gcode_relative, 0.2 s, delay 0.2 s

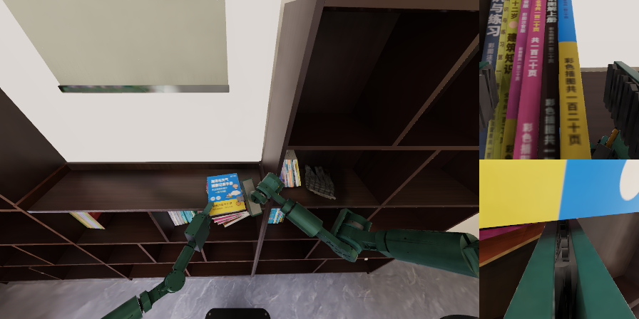R 552 -39 440, 60 10 -79, 75 29 60, 0. L 479 126 440, 94 -33 0, 0 -1 100, 59. Base. Camera 57 -2 1117, 75 0 -66, 0 -100 1

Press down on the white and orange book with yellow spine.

T1 G91 G1 X-1.2 Y1.3 Z0.0 A0.4 B0.4 C0.3 S0.0
T2 G91 G1 X0.0 Y0.0 Z0.0 A0.0 B0.0 C0.0 S58.0
